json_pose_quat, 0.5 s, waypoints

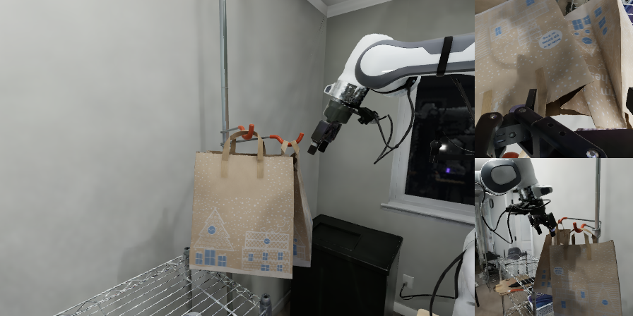R 411 -57 484, 41 10 -90, -14 99 4, 88. Camera 62 636 594, 70 -70 -16, -71 -71 -1
{"arm": {"position": [0.411, -0.057, 0.484], "rotation": [0.215, -0.063, 0.974, 0.037], "gripper": 0.088}}

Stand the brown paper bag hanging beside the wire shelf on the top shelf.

{"arm": {"position": [0.488, 0.007, 0.601], "rotation": [0.364, -0.290, 0.877, 0.120]}}
